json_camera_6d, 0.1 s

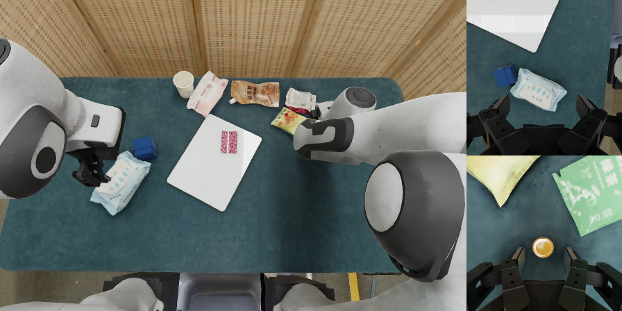R 291 -16 901, 0 36 93, 98 -16 7, 51. L -275 8 580, -1 34 94, -5 94 -34, 85. Camera 859, 1 -36 -93
{"right": {"position": [0.291, -0.016, 0.901], "rotation": [-0.174, -0.918, 0.356, 0.985, -0.161, 0.066], "gripper": 0.051}, "left": {"position": [-0.275, 0.008, 0.580], "rotation": [0.999, 0.046, -0.005, -0.045, 0.938, -0.344], "gripper": 0.085}}

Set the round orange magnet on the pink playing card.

{"right": {"position": [0.290, -0.017, 0.908], "rotation": [-0.167, -0.922, 0.350, 0.986, -0.152, 0.069], "gripper": 0.051}, "left": {"position": [-0.275, 0.008, 0.580], "rotation": [0.999, 0.046, -0.005, -0.045, 0.938, -0.344], "gripper": 0.085}}
